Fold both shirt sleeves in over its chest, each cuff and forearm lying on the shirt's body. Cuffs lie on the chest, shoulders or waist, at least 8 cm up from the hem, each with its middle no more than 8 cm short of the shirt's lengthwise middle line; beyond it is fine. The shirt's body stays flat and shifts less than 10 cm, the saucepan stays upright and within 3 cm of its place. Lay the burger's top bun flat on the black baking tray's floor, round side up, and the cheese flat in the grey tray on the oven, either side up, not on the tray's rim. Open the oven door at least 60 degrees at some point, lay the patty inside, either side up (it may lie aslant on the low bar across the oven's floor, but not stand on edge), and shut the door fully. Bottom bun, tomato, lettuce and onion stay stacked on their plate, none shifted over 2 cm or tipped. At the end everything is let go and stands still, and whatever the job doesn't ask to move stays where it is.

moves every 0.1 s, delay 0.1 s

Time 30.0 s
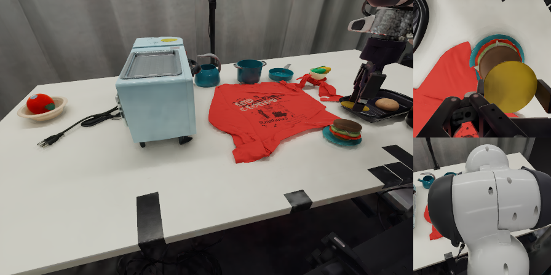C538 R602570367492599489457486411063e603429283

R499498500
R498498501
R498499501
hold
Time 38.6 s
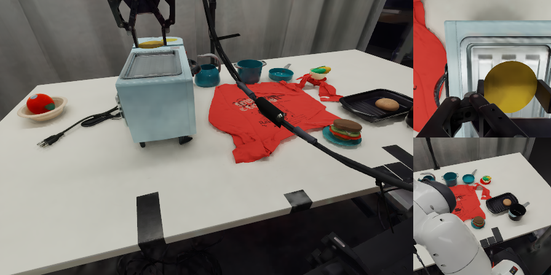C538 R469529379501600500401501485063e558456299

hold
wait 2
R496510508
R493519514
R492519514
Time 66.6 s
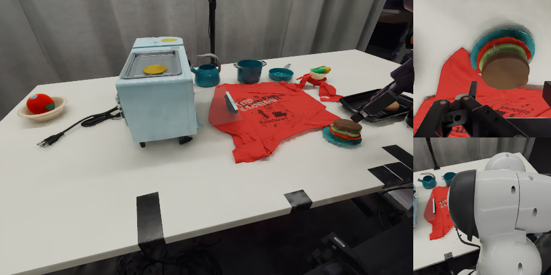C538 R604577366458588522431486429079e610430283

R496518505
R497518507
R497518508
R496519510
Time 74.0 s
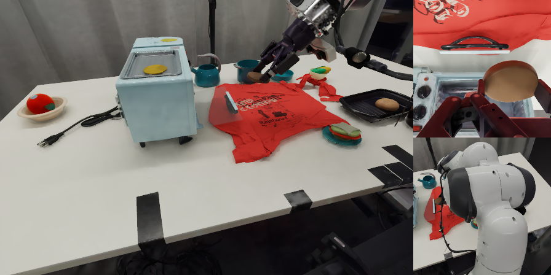C538 R538557393432573491513500401062e605442303

R462512513
R461514513499501500490
R459515513
R454517512499502500490
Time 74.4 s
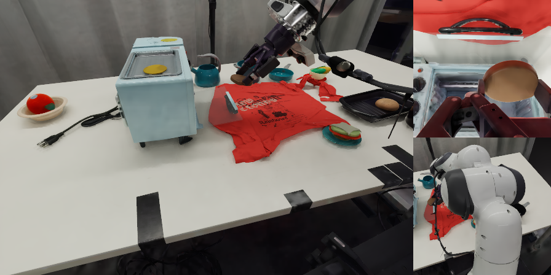C538 R526559395431571489516501401062e602446308

R461514511
R459515510
R461515511498502500490
R461515511498503500490
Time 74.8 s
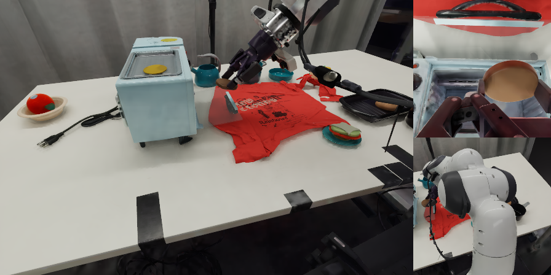C538 R515562396430570489517501401062e599450312

R464514510498503500490
R471513510498503499490
R476511510498502499490
R479509510
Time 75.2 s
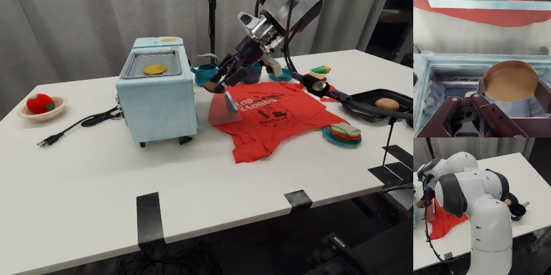C538 R506565396429569488517501401062e596454315

R482508509499502498490
R483508508499503498490
R484508507499503498490
R485508507499502498490
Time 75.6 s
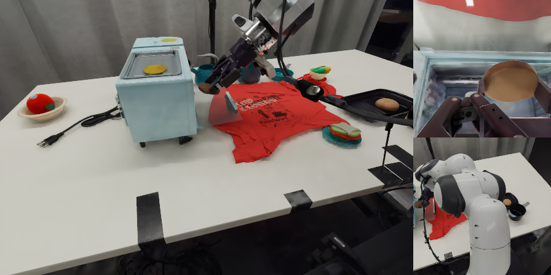C538 R502566397428569488517501401062e594457317

R485508507
R486508507499502498490
R489507507499502498490
R492506507499502498490
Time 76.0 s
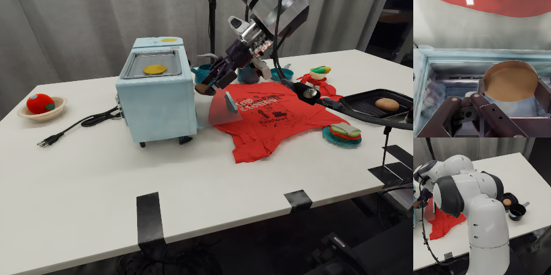C538 R499567397428568488517501401062e593458317

R494506507499503498490
R495505506499503497490
R495505506499502497490
R495504504
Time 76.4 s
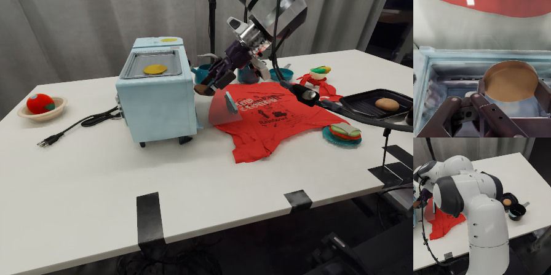C538 R499568398428569489516500401062e593459318

R495503503
R497502502
hold
hold
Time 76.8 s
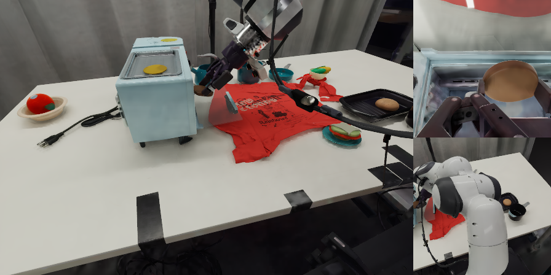C538 R497569399429570489515499401062e592460319

hold
R502499500
R502499499
R502499499
R502500499
R502500499
R502500499
R502500499
R502500499
R502500499
R502500499
R502500499
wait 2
R501499498
R500499498
R490501496
R479503494
R465505492
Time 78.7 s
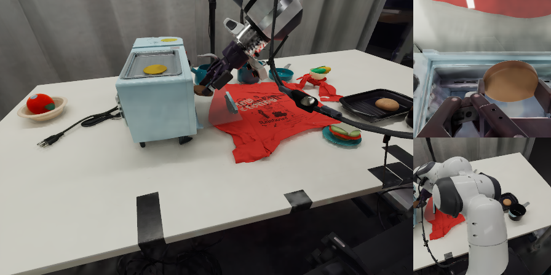C538 R497569399429570489515499401062e591461319

R455507492
R452509495
R463508501
R468509504
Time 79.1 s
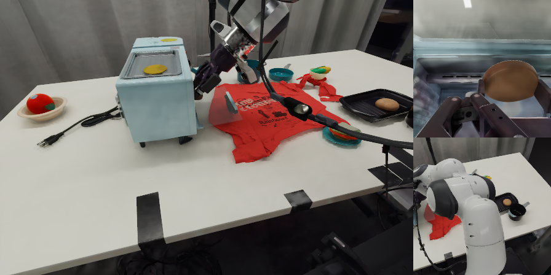C538 R487570395430570487517499401062e587462319

R474509507500503501490
R477509507500503501490
R477509507
R478509506
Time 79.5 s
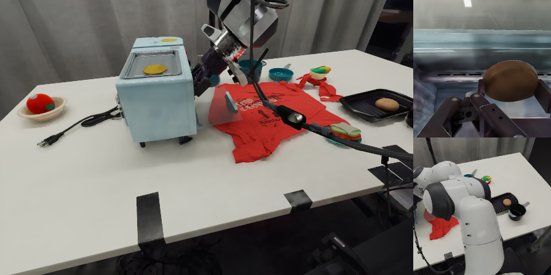C538 R481572394430570488517499401062e584464319

R479509506
R482507507
R484507507
R484507507
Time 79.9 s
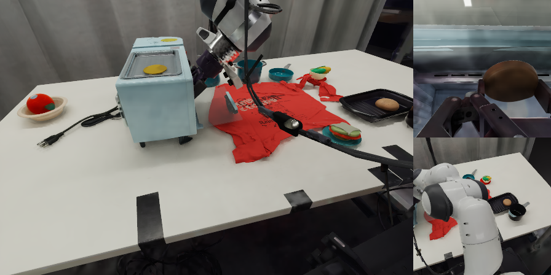C538 R478573394430570488517499401062e582467320

R484508506
R485508506
R487507506
R489505507
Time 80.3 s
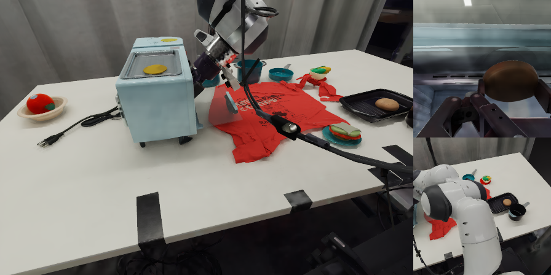C538 R476575394430570488517499401062e581468320

R490503507500502501517
R491503507500502501517
R492503506500502501517
R494503504500501501507
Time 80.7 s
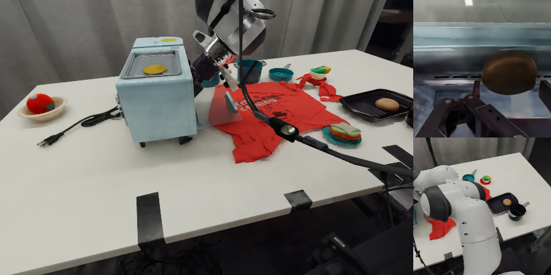C538 R475575395429570488515499401076e580469321

R496502502
hold
hold
R501498500
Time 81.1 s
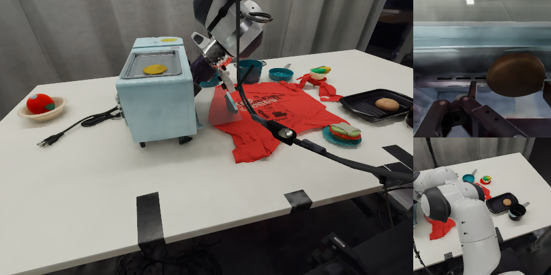C538 R473576396429569489515499401079e580471322

R501498499
R501498499
R502499498
R502499498
R502499498
R502499498
R502499498
R502499498
R502499499
R502499499
R502499498
R502499498
R502499498
R502499498
R501499499
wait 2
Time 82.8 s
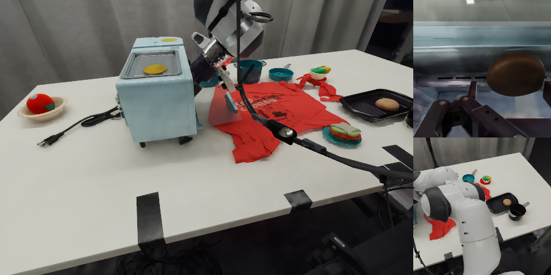C538 R474576396429569489515499401079e580471322

hold
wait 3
R508495501
R515489503
R526483504
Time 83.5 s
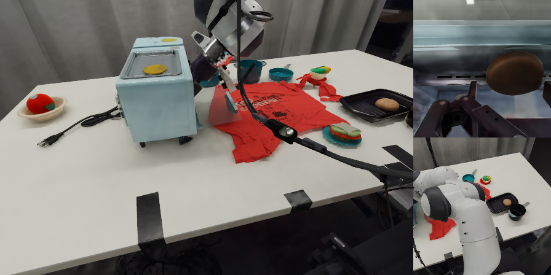C538 R474575396429569489515499401079e581470321

R534478503
R541479500
R546481497
R545485495500498502500
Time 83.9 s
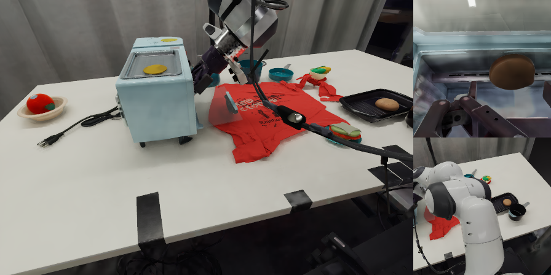C538 R484570398429570490513499401079e586465320

R545488493500498503500
R544490491500498504500
R543491490500498504500
R543493488500498505460
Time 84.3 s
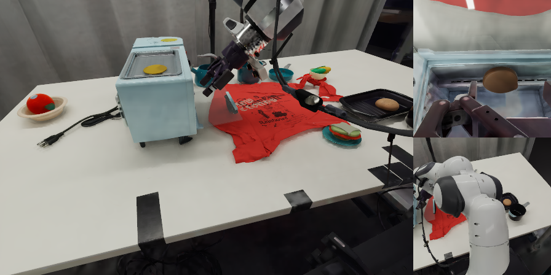C538 R499568397429570489513498401079e594459318

R543494487501499505460
R541495486501499505460
R541497484501499504460
R541498483501498504460
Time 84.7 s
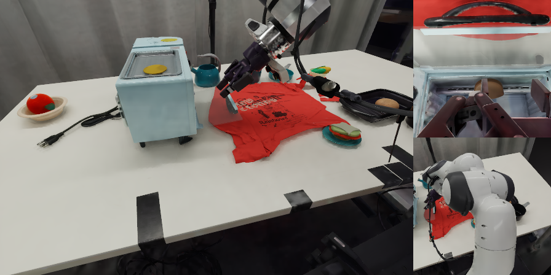C538 R513569394428569489513498401050e601454315

R539498483501498505460
R538500483501499505464
R538503484501499505475
R536505484502499505485
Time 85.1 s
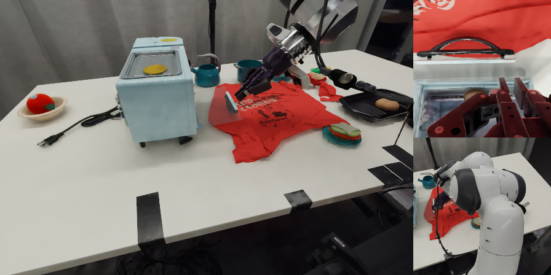C538 R527571389427568488514497401010e607451312

R524513485502499505495
R512518487502499505500
R502520490502499505500
R497520495502499504500
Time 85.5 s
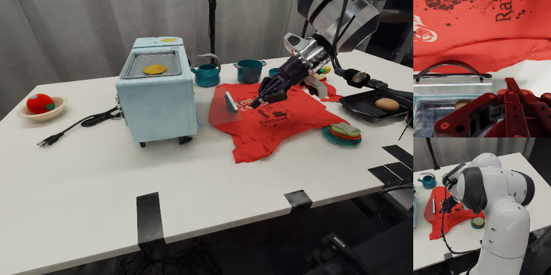C538 R536576383426567487514497401000e611450311

R495518501503500504500
R493517505503501503500
R492515508503501503500
R491514509503501503500
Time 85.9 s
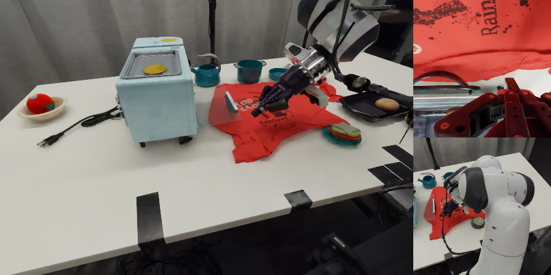C538 R537581379426566486515496401000e612451312

R490513509503501503500
R488512510503501503500
R487512510503501503500
R487512510504501503500
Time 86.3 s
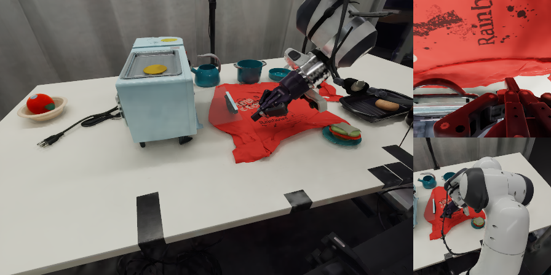C538 R537584378426566486515496401000e612453314

R487509511504501503500
R488507511503501503500
R489504512503501503500
R489503512503501503500
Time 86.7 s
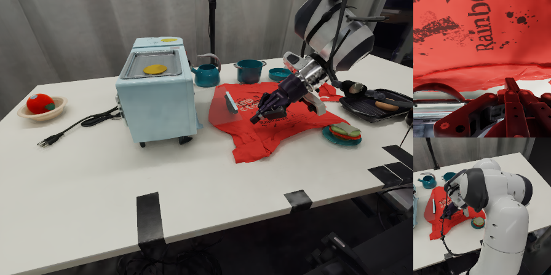C538 R536586378426566486515496401000e612454314

R489503513503501503500
R489503513503501503500
R490503512503500502500
R493503509
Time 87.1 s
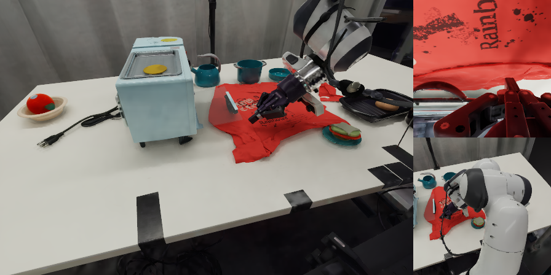C538 R535586379425565488515498401000e612455315

R497502506
R500501503
R502500501
R503500499
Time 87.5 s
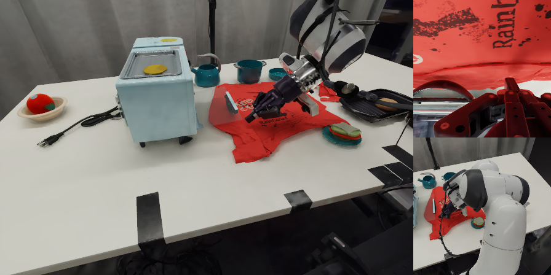C538 R533587381424564489515500401000e612457316

R502499499
R502499498
R501499498
R501499498
R501499498
R501499498
R501499498
R501499498
R500498498
R500498498
R501498498
R501498498
R501498498
R501498498
R501499498
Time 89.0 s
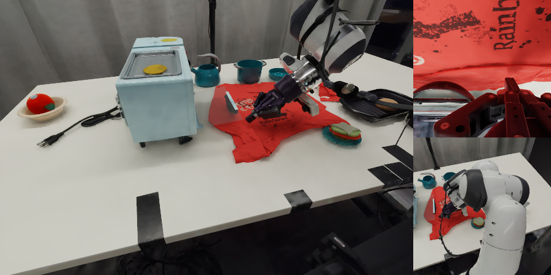C538 R533587381425565489515500401000e612457316

R501499498
hold
hold
hold
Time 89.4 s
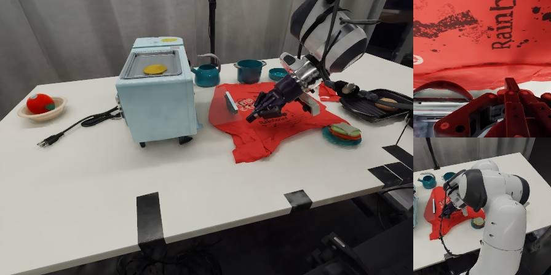C538 R534587381425565489515500401000e612456316

hold
R491500499
R483500498
R477494497
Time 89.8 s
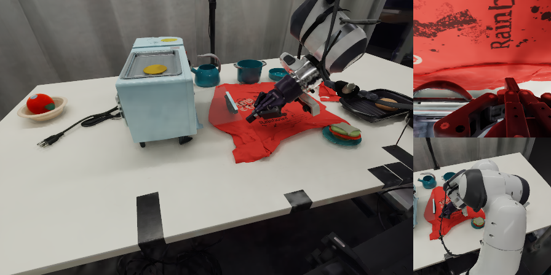C538 R533587381425565488515500401000e611456316

R474489497
R477474499
R481460501
R483451501
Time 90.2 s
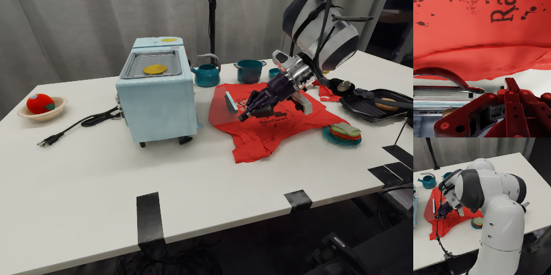C538 R527583379424564487517500401000e609454315

R478443498
R469441495
R464443492
R458449490
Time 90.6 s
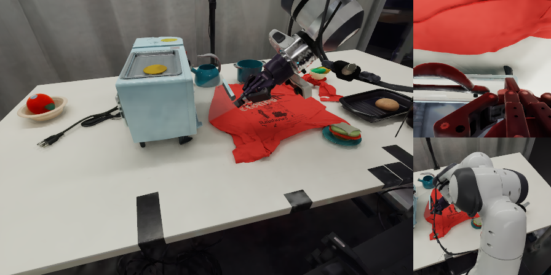C538 R522570380425565489516501401000e606447309

R454455489
R452464489
R454472490
R460480494498502501500
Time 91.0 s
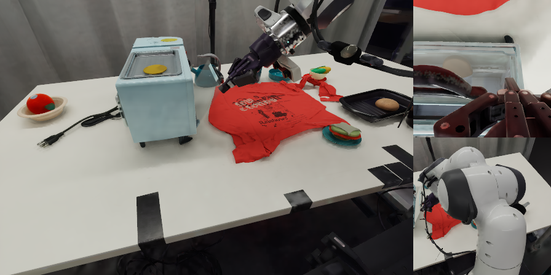C538 R510558377425565488517501401000e601442303

R465486498499503501500
R470491502499503501500
R473493504499503501500
R479495505499503501500
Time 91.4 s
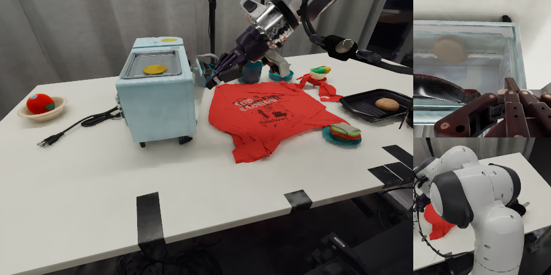C538 R501554374425565487518500402000e598440301

R481496506499503501500
R482497507499504501500
R481498507499504501500
R480498507499504501500
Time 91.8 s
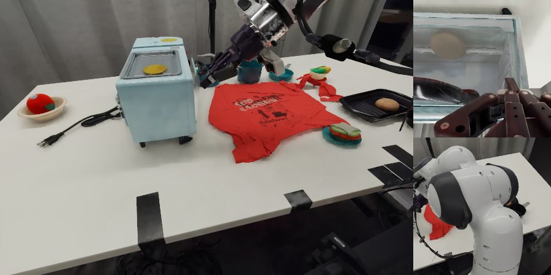C538 R498553373425565487518500402000e597440301

R480499507499503501500
R480499508499503501500
R482500509499503501500
R485501509499503501500
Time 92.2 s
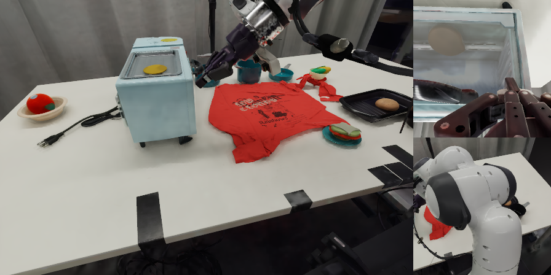C538 R495552372425565487518500402000e596440301

R488502510499503501500
R490502511499504501500
R490502511499504501500
R490502511499504501500
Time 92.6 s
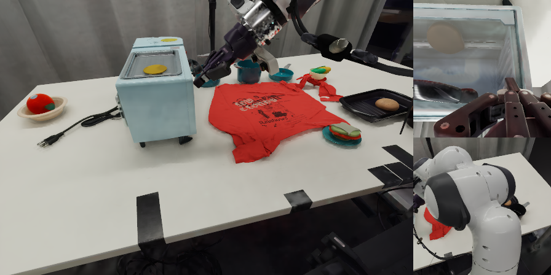C538 R494552372425565487517500402000e595441301

R491502509
R494502507
R496502504
R496500501
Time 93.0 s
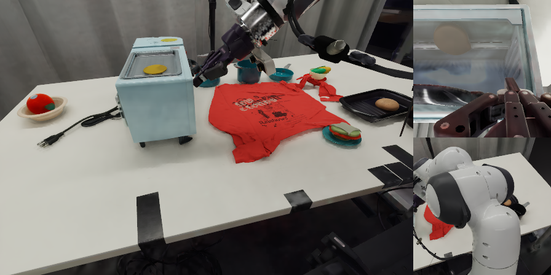C538 R493552375425565489514500401000e595442303

R497499499
R497498498
R497497498
R497497498
R511498500
R524498502
R539500501499502499500
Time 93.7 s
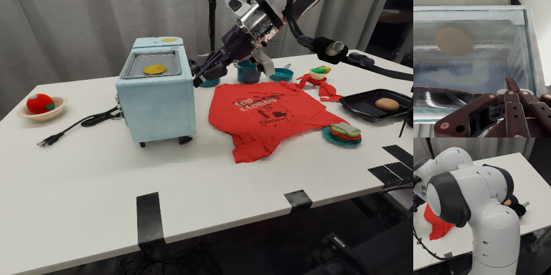C538 R493553376424565490513499401000e596442303

R551503499498504497500
R546503493498503497500
R541502487496508493540
R536501484495513490540
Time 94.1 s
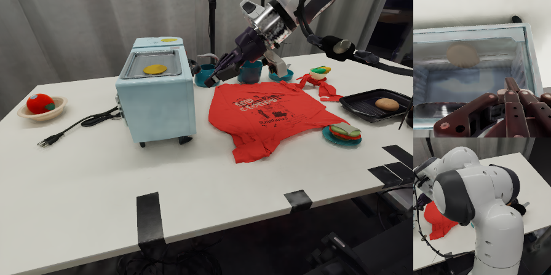C538 R503555379425565492508497400002e599442303

R535501481493518487540
R537503481493521484540
R538504480493522483540
R539505479493523483540
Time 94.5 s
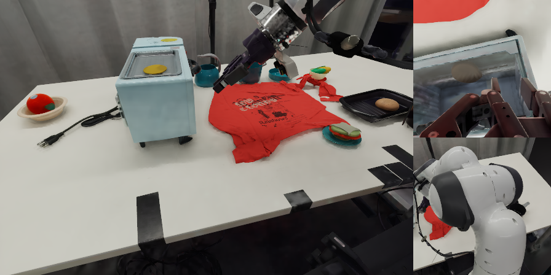C538 R508557377430571498490488401037e598438298

R539506479493523483534
R540506480493523483524
R541507481493523483515
R541507481492523483505
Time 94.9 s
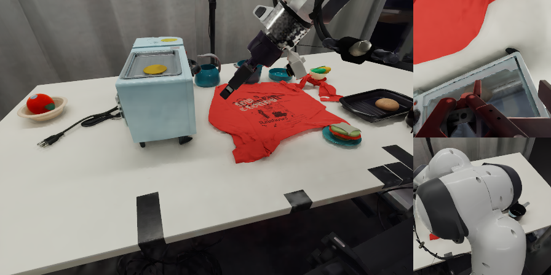C538 R514560373441580506466482408073e594434292

R540508482492523483500
R539509483492523484500
R537510484493523484500
R535511484493523484500
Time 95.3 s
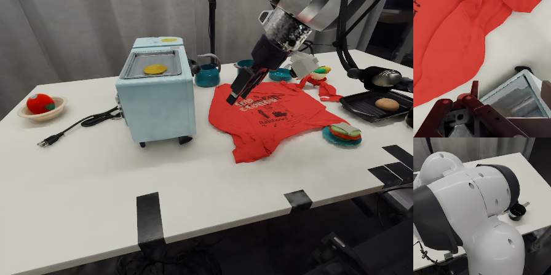C538 R521564370454588510443479421075e591432288

R533511485493523484500
R531512486493523484500
R529512487493523484500
R527513489492524485500
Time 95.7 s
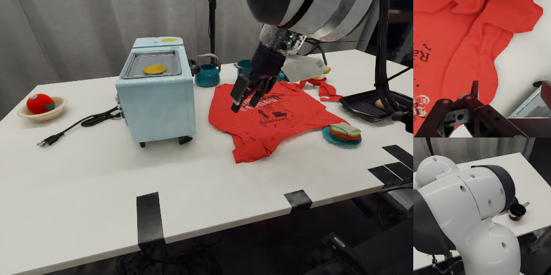C538 R526569367470595510424483438075e589432286

R525515489492524485500
R523516490491523486500
R519513493493517489500
R516512496493514490500
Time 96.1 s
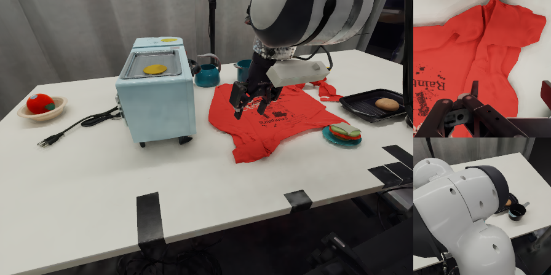C538 R530574365484598509410489458075e585433286

R514511498494512491500
R514511498494512491500
R513511498494511491500
R513508498495508493500
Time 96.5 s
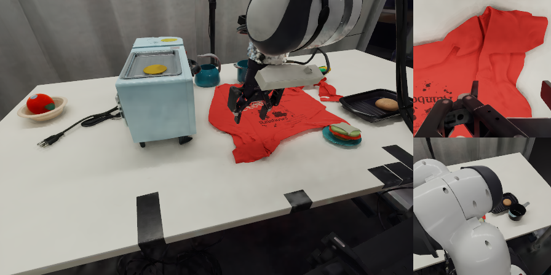C538 R530577364491599505405493470075e583435288

R513507499495507493500
R514507499495507492500
R514506499496507492500
R513504499497505494500
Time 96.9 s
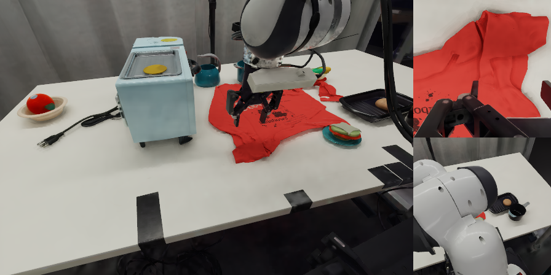C538 R530580364495600502403496478075e581436290

R513502498498503495500
R514500498498501496500
R514499498498501496500
R514498498498501496500
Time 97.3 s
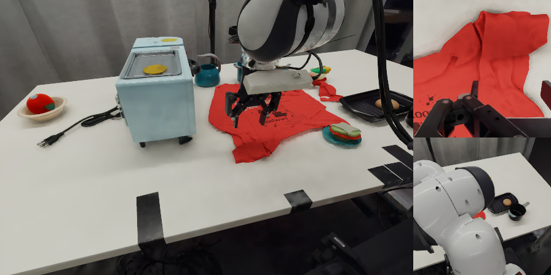C538 R530581364496600502402497481075e580437291

R514498497498500496500
R512498498498500497500
R508497498
R504497498
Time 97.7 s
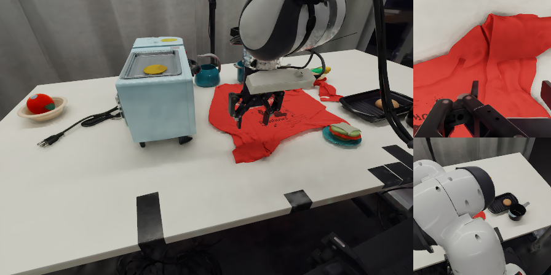C538 R533581364499600500402499482075e580437291

R501497498
R500497498
R500497498
R501497499
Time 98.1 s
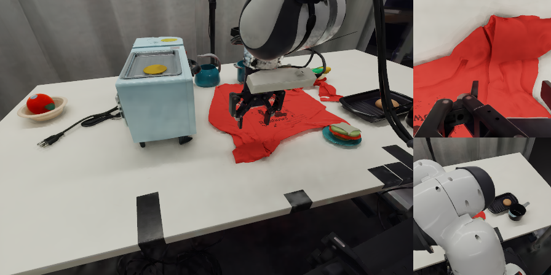C538 R533581364500600499402500482075e580437291

R501498499
R502499498
R502500498
R502501498
